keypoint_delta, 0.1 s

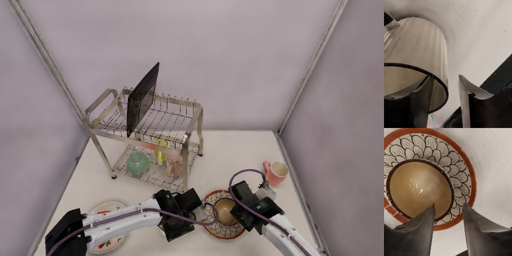R 183 764 261, 20 89 41, 71 16 -69, 33. L -76 801 218, 13 99 3, 39 -2 -92, 30. Camera 877, 0 72 69, 100 0 0

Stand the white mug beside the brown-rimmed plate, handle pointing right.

R500500500503501496496500503 L493496495487501490483501498
